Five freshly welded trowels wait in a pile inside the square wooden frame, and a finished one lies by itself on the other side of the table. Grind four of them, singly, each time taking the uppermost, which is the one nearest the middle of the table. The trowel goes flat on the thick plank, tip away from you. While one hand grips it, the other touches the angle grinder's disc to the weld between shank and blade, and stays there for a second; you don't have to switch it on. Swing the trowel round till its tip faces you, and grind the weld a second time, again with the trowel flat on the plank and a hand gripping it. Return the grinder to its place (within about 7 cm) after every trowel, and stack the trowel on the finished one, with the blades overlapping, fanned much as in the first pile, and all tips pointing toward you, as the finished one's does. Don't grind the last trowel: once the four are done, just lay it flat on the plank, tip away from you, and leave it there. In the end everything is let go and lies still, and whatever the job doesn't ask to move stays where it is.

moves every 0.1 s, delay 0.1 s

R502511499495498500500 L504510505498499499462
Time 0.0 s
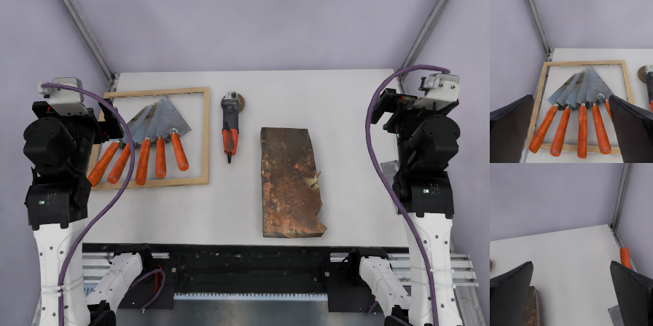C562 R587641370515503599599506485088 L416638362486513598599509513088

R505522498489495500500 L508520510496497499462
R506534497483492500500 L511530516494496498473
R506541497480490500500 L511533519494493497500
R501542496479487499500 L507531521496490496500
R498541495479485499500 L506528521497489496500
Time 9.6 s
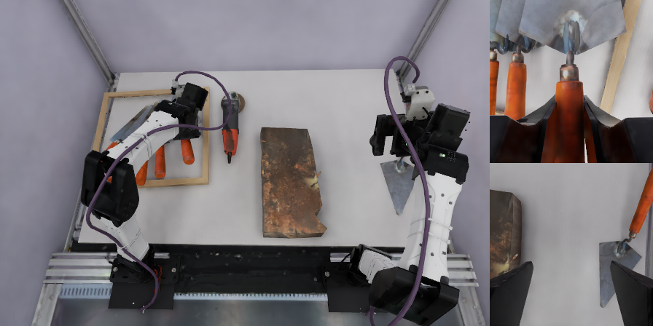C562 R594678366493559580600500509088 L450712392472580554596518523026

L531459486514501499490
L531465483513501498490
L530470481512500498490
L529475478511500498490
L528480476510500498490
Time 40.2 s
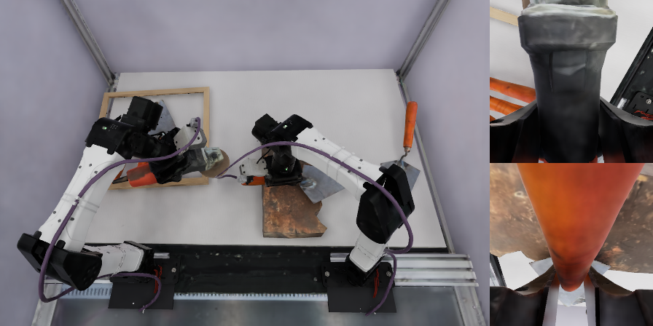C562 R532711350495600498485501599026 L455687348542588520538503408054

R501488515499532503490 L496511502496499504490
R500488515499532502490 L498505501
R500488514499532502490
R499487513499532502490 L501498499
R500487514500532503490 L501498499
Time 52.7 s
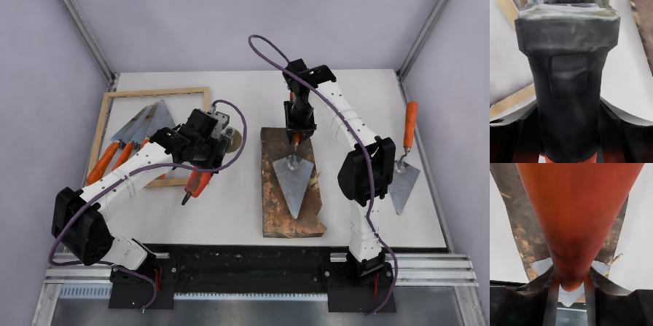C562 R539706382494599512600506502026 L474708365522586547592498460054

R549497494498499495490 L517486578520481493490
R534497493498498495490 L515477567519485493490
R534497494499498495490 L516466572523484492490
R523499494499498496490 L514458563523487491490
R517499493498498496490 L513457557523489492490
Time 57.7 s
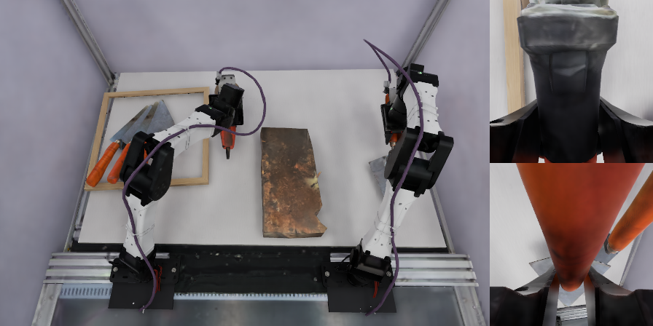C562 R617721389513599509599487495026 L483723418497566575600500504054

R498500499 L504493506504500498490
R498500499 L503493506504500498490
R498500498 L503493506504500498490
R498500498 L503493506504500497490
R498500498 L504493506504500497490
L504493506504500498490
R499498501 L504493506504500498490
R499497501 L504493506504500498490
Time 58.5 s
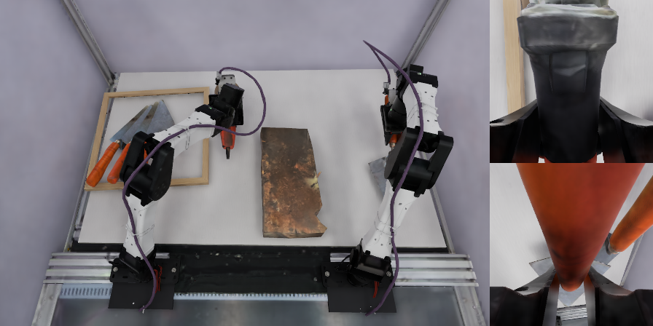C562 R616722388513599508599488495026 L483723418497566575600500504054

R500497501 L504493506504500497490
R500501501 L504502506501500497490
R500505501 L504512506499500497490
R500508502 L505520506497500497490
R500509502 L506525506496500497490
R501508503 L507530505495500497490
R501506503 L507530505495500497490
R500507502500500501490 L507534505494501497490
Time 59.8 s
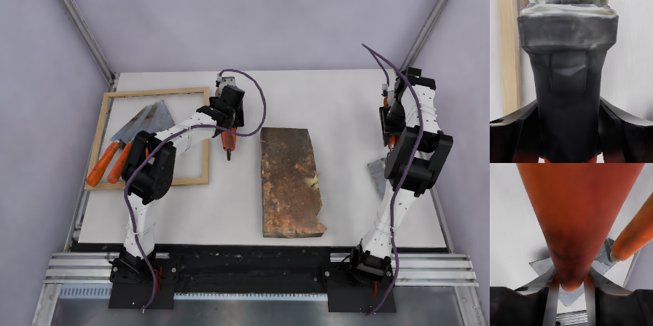C562 R617725389513599509599487495026 L483726417497568574600500504054

R500515501 L506533508494501497490
R500513501 L506528509495501497490
R500511501 L505525510496500497490
R500510501 L505524510496500497490
R500510500 L505523510497500497490
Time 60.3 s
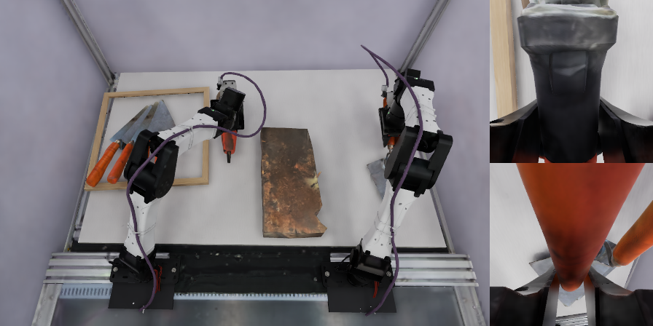C562 R617726389513599510599487494026 L483729416497570572600500504054

R499510499 L505523510496500497490
R499510499 L506523510496500497490
R499510499 L505522508497500498490
R499508499 L503519504497501499490
R500506500 L502514500
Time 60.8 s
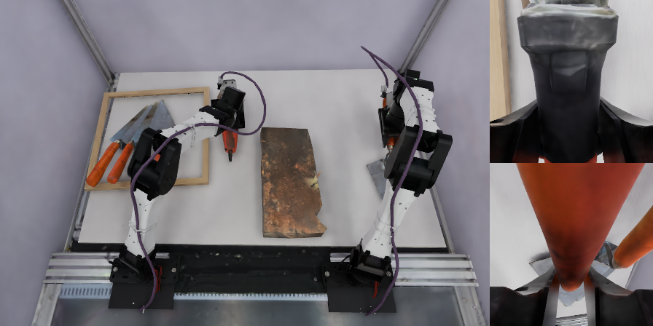C562 R617727389513599509599487495026 L484733419498571570600498505054

R500503499 L503506500
L503500501
L503498501
L503498501
L502498501
L502498501
L502498501
L502499501
L502499501
L502498501
L502498501
R500499500499500499514 L502499501501500499527
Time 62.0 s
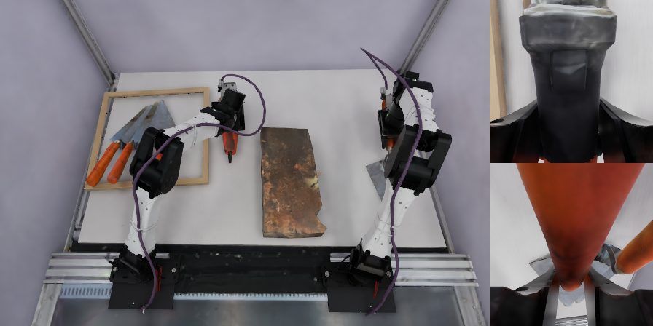C562 R617729389512599508599488495026 L484736418499573569600498504054

R500499500499500499512 L501499502501500499527
R500499500499500499511 L501499501501500499525
L492524481491501504500
R500499502 L490548469483503507500
R500499503 L490558466480503508500
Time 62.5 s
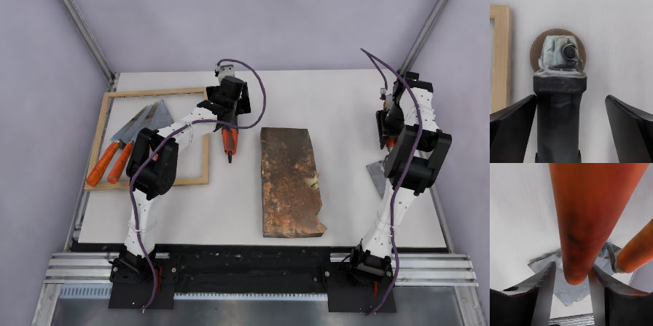C562 R617729389512599508599488495037 L486720428500558582599490507081

R500499503 L491558466480503508500
R500487503 L491542465481502507508
R500477502 L491521468485500507508
R499465500502500500500 L491497472489499507506
R498461497503500501500 L490477475493497507500
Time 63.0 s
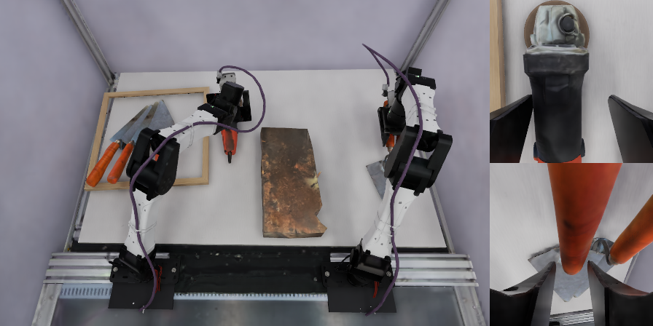C562 R617724390513599509599487495037 L486727423502566576600492504087

R497461489508500502500 L490460477496496506500
R497456487516499503500 L489444481499495505500
R497450486524498503500 L484436484502494504500
R500449489530498503500 L478436484503493505500
R501456494533498502500 L467447479502493506500
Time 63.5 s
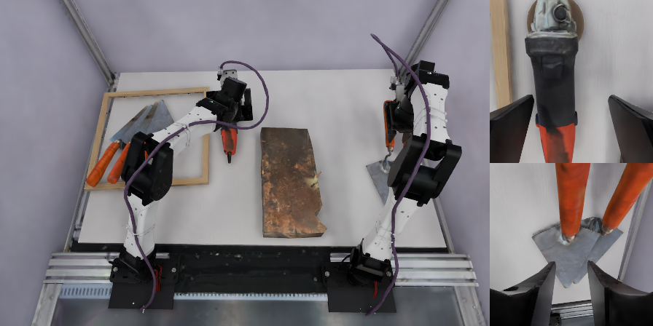C562 R617710384512597519599489493037 L487716417502567574600493504087

R500466497533497503500 L459455477502493507500
R498474497533497503540 L451469475501493507500
R498475498533497503540 L443483472500493508500
R498474498535497502540 L437495474499492509463
R498470499536496501513 L435499479500492509463
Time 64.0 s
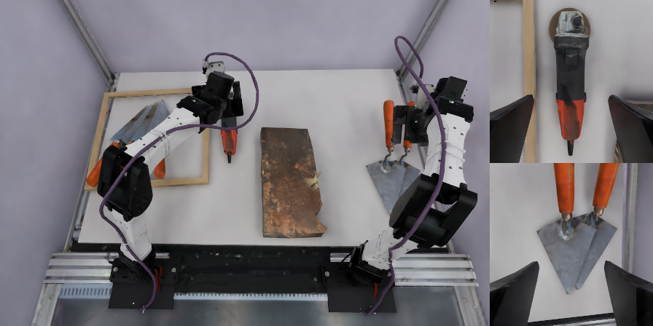C562 R617700375510587549599495488077 L478701409500563577599492506082

R498471501534496500509 L437498482501493508473
R498471503532496500500 L440496482502494508500
R498478509524496500500 L442495482503495507500
R498486512516496500500 L444495481503496506500
R498491514511496500500 L445496481502496506500
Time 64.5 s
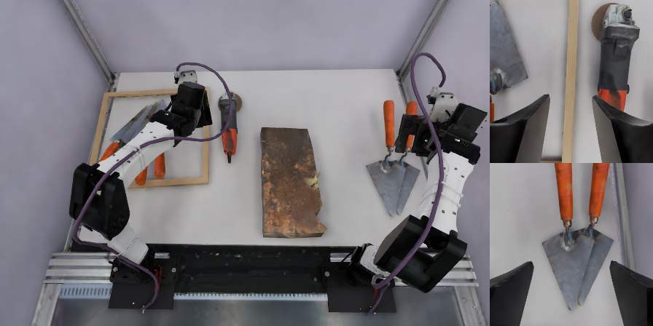C562 R618692371511568572599498487088 L459701402493561579599495513050

R497496511507496501500 L446497481501497506500
R497498509506497501500 L447498481501497506500
R497499507505497501500 L449501480500497506500
R498499506505498501500 L462502484499498506500
R499498504503499501500 L467503486499498506500
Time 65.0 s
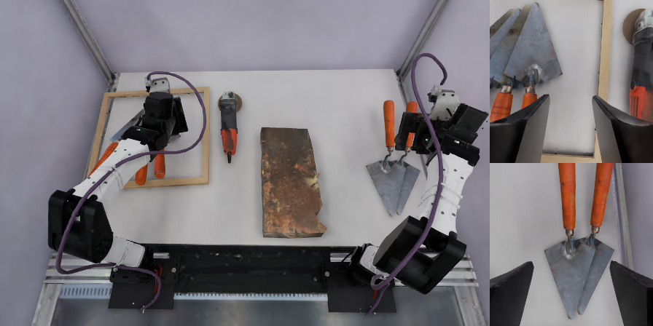C562 R617691373509564576599499490088 L441698396489556582598495517050

R500497503 L470504487498499505500
R501497501 L468507486497498505500
L469505486497498505500
L475504488497498505500
L479505488497498505500
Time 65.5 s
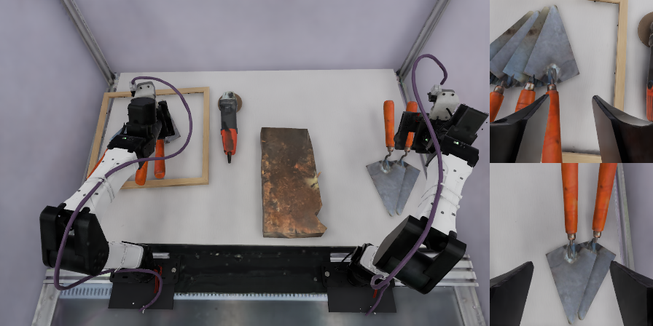C562 R617691374507562578600500491088 L433697393488554583598496517050

L480507489496498504500
L480508489496498504500
L480507490496498504500
L481507489496498504500
L482506490496498504500
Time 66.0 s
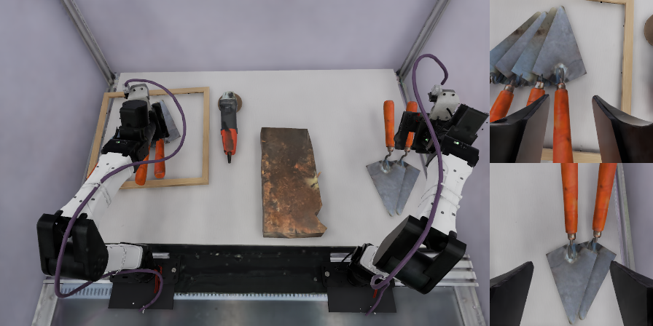C562 R617691374508562578600500490088 L429697391487553584598496518050

L485507491496498504500
L487508492496498504500
L489508492496498504500
L489508492495497504500
L489507492496497504500
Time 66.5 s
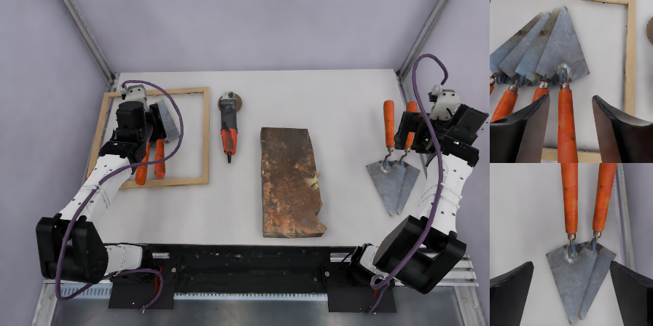C562 R617691374508562578600500490088 L428697391487553584598496517050

L489507493496497504500
L490507493496498503500
L491507493496498503500
L494506494496498502500
L497505496497499501500
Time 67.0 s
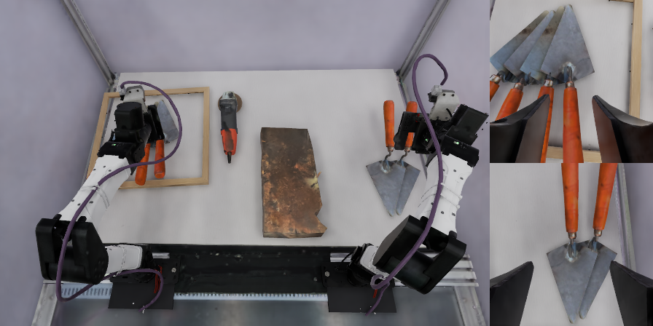C562 R617691374507563577600501490088 L426698390485554583598499518050

R501498501 L499503498
hold
hold
hold
hold
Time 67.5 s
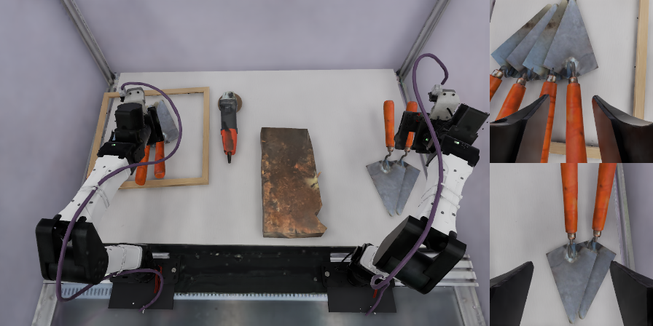C562 R617690374508563578599500490088 L425699389484556582598500519050

hold
L501509502494500501495
L502518503488500503495
L503529504481500504500
L505532507477500505500
L506533506477500505500
L506534504477500506500
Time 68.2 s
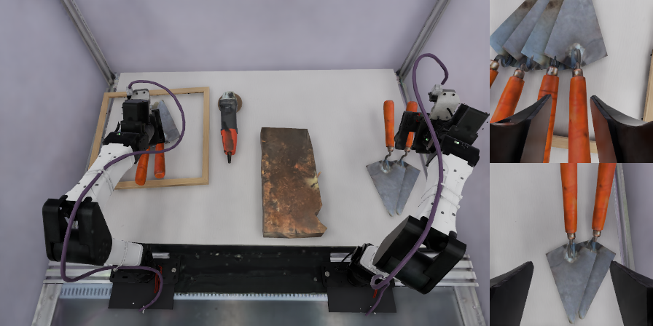C562 R617690374508563578599500490088 L424708390481569570598507520046

L506535501482500505500
L505533500487500503500
L504526499493500502500
L504520502497500501500
L504520502
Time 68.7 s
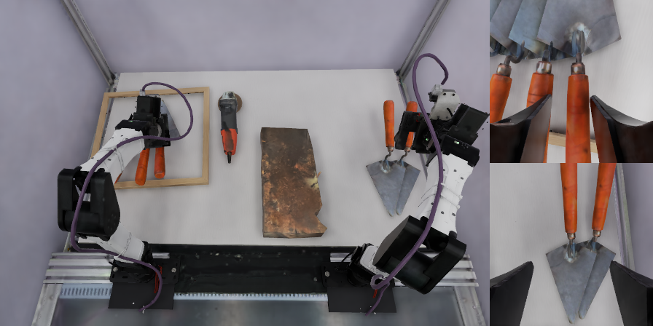C562 R617690374508563578599500490088 L424719390478580556597514518046

L505522502
L505521501
L504519501
L503520501
L503521500
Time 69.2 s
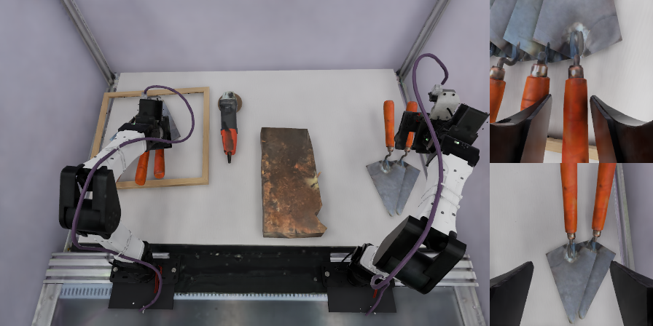C562 R617690374508563578599500490088 L425723390478579556597515518046

L504519501
L503517501
L503514502
L503512501
L504510501
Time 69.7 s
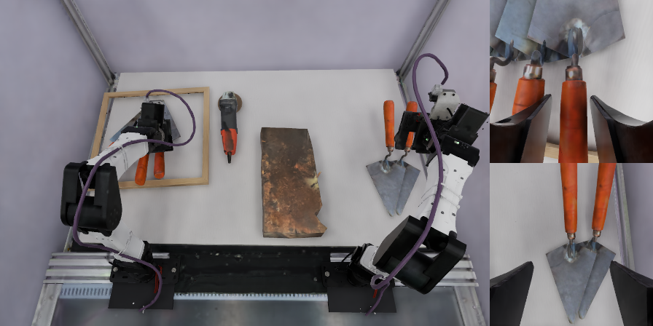C562 R617690374508563578599500490088 L425727390478580556597515518046

L504509501
L504509500
L503509500
L502508499
L502506499
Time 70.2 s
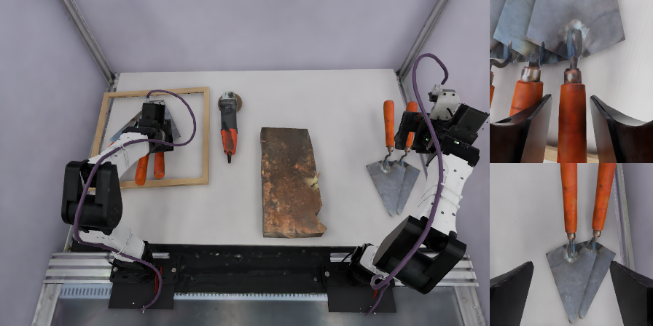C562 R617690374508563578599500490088 L425728391478580556597515518045

L501504499
L501502499
hold
hold
hold
L500500499500500500460
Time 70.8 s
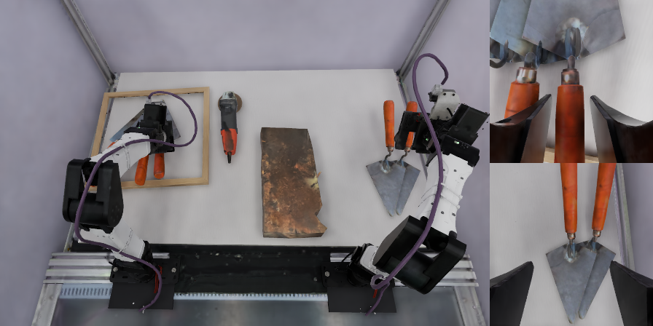C562 R617690374508563578599500490088 L425729390477580555597515518045

L500500499500500500460
L500499500500500500468
L500499500500500500475
L500499500500500500475
L500499500500500500475
L501487501
L502475502
L505461502
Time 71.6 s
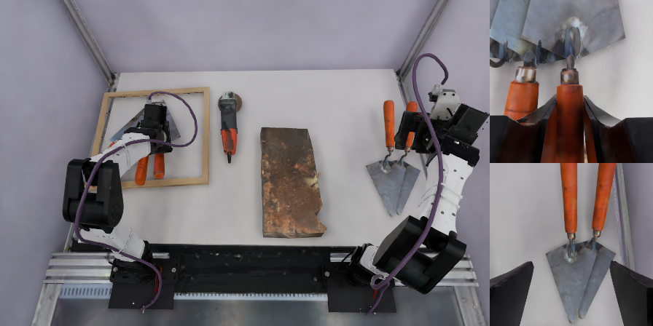C562 R617690374508563578599500490088 L425729390477580555597515517026

L508449503502501500490
L513440505507501500490
L518434508512502500490
L523428510517502500490
L526426512519502499490
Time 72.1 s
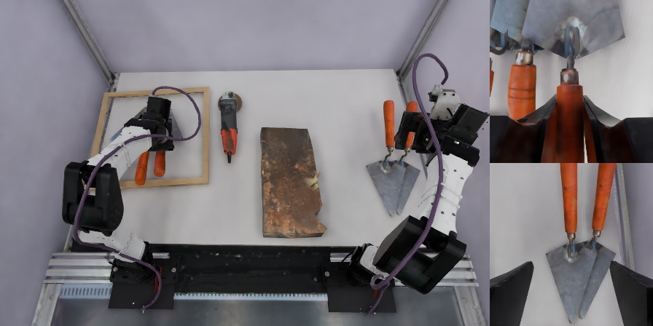C562 R617690374508563578599500490088 L430722387478583551598518513026

L529431508519502499490
L531437502518501499490
L533446495516501498490
L534451491515501497490
L534457489514500497490
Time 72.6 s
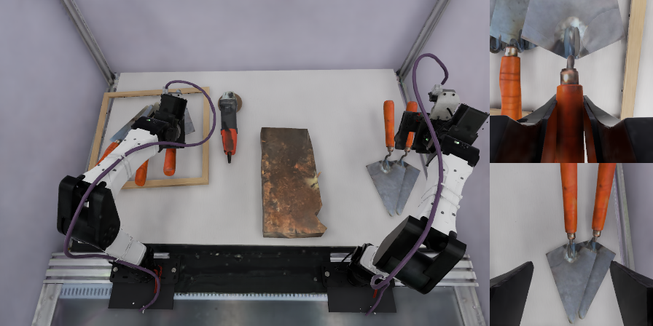C562 R617690374508563578599500490088 L443710384481579559598518508026

L533461488514500497490
L533466486513499496490
L532470484512499496490
L530473482511498496490
L529476481510498496490
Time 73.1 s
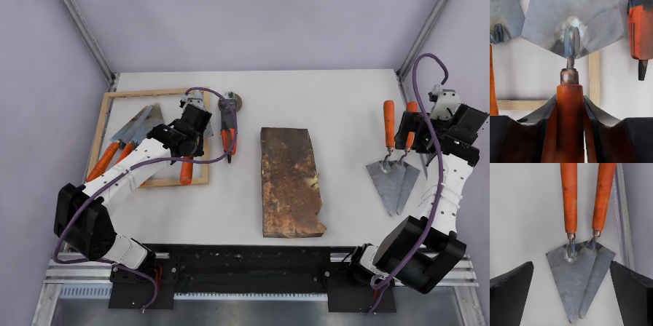C562 R617690374508563578599500490088 L458705376486575564599516502026

L529478480509498496490
L529478480509498496490
R497501497497493499473 L529478481509498496490
R494501495495487499473 L530477482509498496490
R490502492491480498480 L531477483509497496490
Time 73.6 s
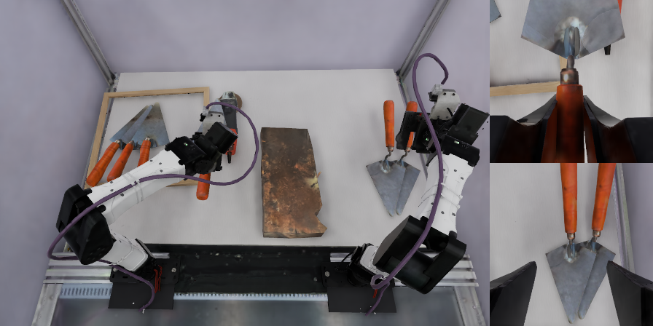C562 R617690374507563578600499491071 L472705365491575566599515497026

R486506488488476499500 L533476485509497495490
R483510484486473499500 L535477487509497495490
R480512481485472499500 L535478488509497495490
R479512479485471498500 L534479487509498496490
R479511479485470498500 L535479486509498496490
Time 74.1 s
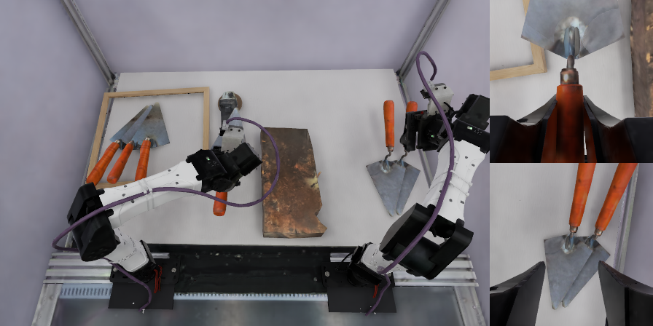C562 R616689373493571570599494516061 L486705354495574567599514493026

R478510479485470497500 L535478486509498496490
R477510479485470497500 L536478486508498495490
R477510477486470496500 L535478487508498495490
R475509477486470496500 L534479486508498496490
R477509477486470495500 L534479486508498496490
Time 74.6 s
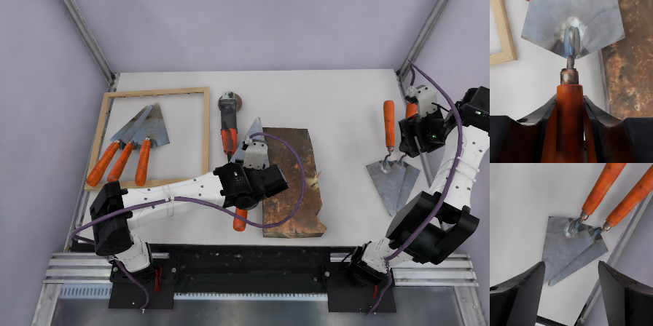C562 R613690369481580556589490545061 L501705344499573568599512488026

R479509477486471493500 L534480485508499496490
R481510476486471492500 L534480485508499496490
R482509475487471491500 L533480485508499497490
R483508475487472491500 L534479485508499497490
R484508475488472490500 L533480485508499497490
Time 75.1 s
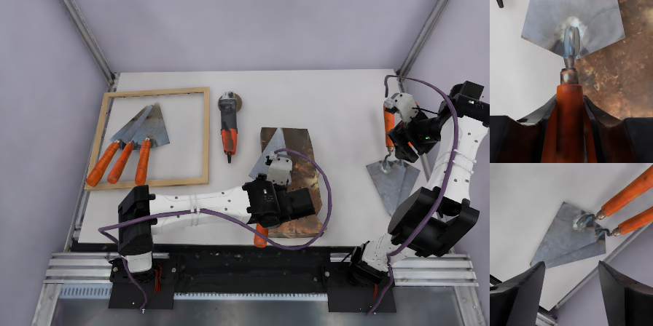C562 R608691365475588541568486572061 L516705334503573569598510484026

R484508476488472490500 L532482485508499497490
R485507476489472489500 L530483485507500497490
R489506478491479493500 L519483493507499497490
R489505477492480492500 L512491499505498498490
R489505475492480492500 L507497503503498499490
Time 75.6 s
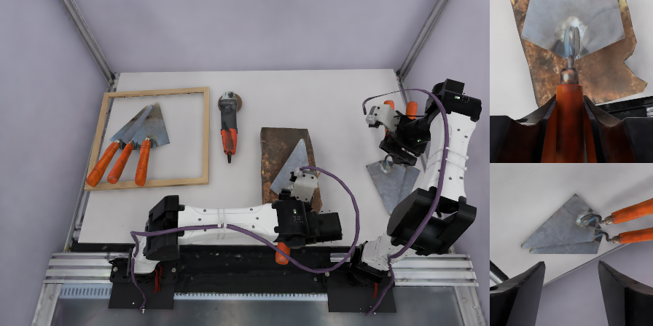C562 R604692363478593528543483589061 L529706324507572569598508481026

R487505475492482493500 L506497505503498499490
R486506474492482493500 L506500506500498499490
R489507474492483494500 L505499506498498498490
R490507476492486495500 L505495506498498497490
R492506478493490498500 L504496507497498496490
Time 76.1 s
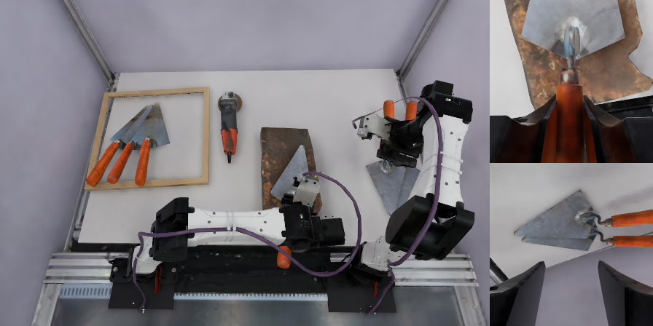C562 R602692361484596524524481595061 L530711323504574567598512481026

R493506480493494500500 L504496508497498496490
R493507480492496501500 L503498509497497497490
R493507480492497501500 L502500509497498498490
R492508480492497501500 L501502508496498499490
R493506483494497501500 L501503507496498500490
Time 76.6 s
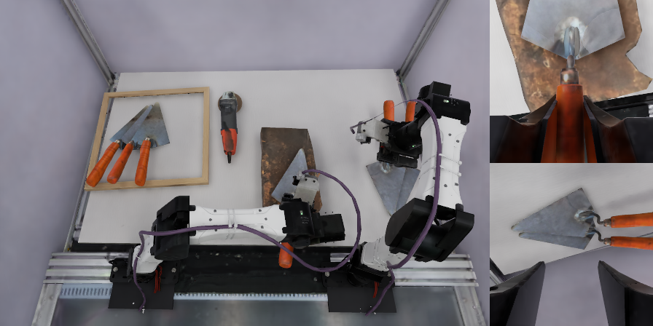C562 R602693360485596522518481596061 L530713323505578563598509482026

R494503487495498501500 L500501507497499500490
R497500493 L500498507
R499500498 L500493507
R500501501 L500493507
R500500502 L500493507
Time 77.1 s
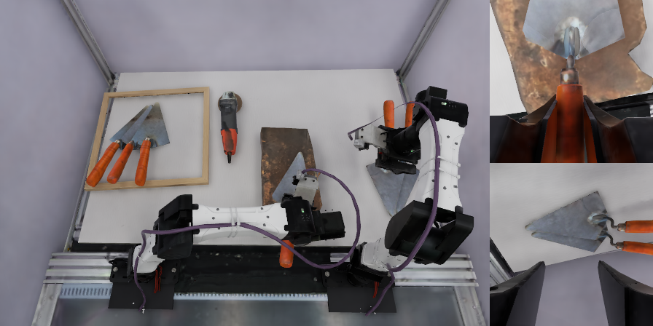C562 R601694355484597516516486598061 L530716323504580560598509482026

R500500503 L500493507
R500500502 L500493507
R501500502 L500493507
R501500502 L500493507
R501500502 L500494506
R501500502 L500494505
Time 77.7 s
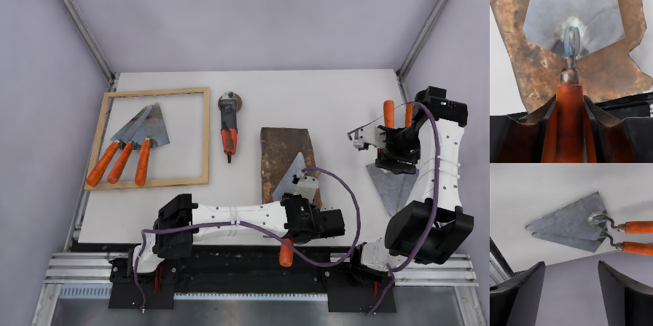C562 R600694355484597516516486598061 L530715324504581559598509482026

R501500502 L501495503
L502495498
L502495496
L502495496
L502495497
L502495498
L501495498
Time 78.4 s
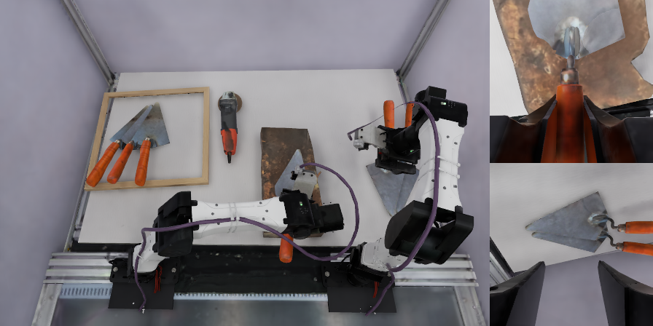C562 R600694355484597516516487598061 L530715326503581559598508484026

L501496499
L499498500
L499498501
L499498501
L499499500
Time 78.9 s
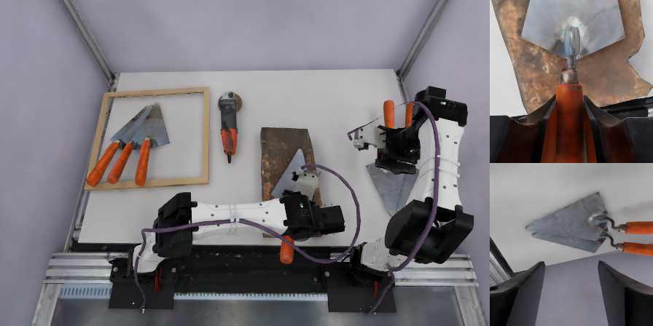C562 R600694355484597516516487598061 L531715325504580560598508483026

L499499500
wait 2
L499499500500500500521
L499499500500500500521
L500499500500500500520
L500502497
L499506496497500501500
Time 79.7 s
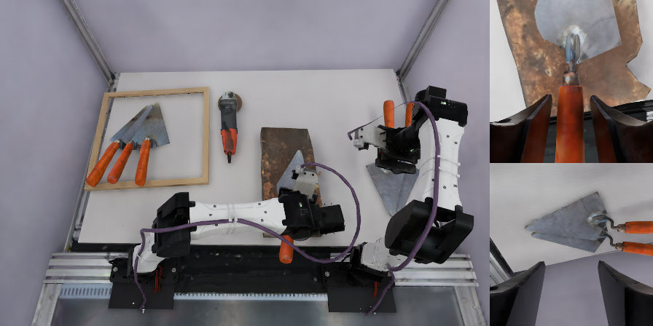C562 R600694356484597516516487598061 L531713327504578562598508484046

L498508496497500501500
L498507496497500501500
L498495497497500501540
L497483497497500500540
L495469501498500499530
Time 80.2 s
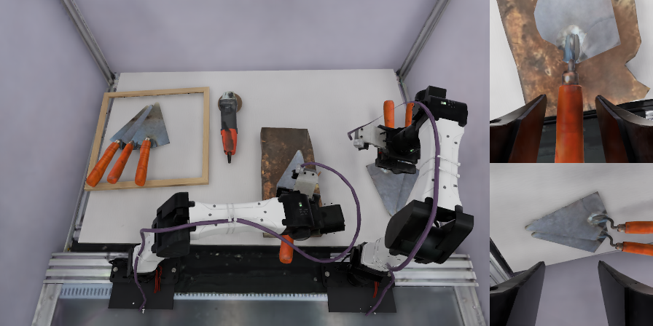C562 R600694356484597516516487598061 L531712326504578562598508484071

L495460504
L488463514500499499500
L482467522501499499500
L475481534502498500500
L473491542503498501500
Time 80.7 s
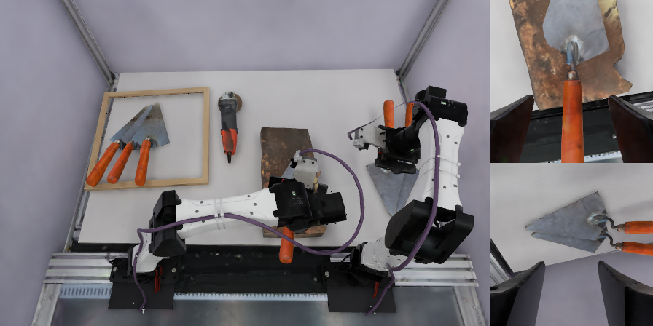C562 R600694356484597516516486598061 L530698329508578562599502484087

R489501495500493500500 L474503544503499502500
R479501490500487499500 L479509544503499502500
R468502484499479498500 L484511545504500501500
R461503478499475497500 L485509545504500500500
R460504475499473497500 L485507545505500499500
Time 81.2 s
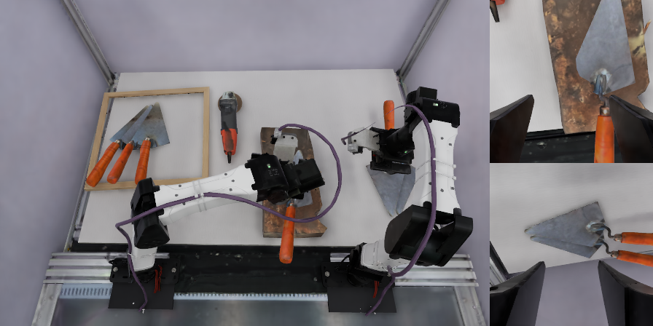C562 R595694355483597515505486599061 L519697345504576565599504489087

R461505473498472496500 L485505545505500498500
R462507472497472496500 L486505545505500498500
R463507473497472496500 L486506546505500498500
R464508472497473496500 L486507546504500498500
R465507472497473495500 L485508545504501498500
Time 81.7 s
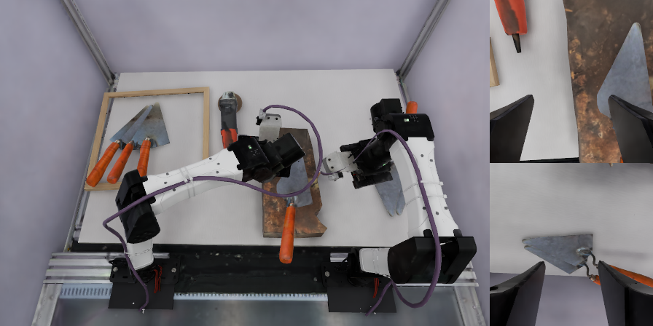C562 R578694348482598510470485594061 L511698361502572569600504493087

R465508472497474495500 L486507544504501498500
R466508473497474495500 L486506544504501497500
R468509473497475495500 L487505544505501497500
R469509473497475494500 L486506544505501497500
R470508473497475494500 L486506544505501498500
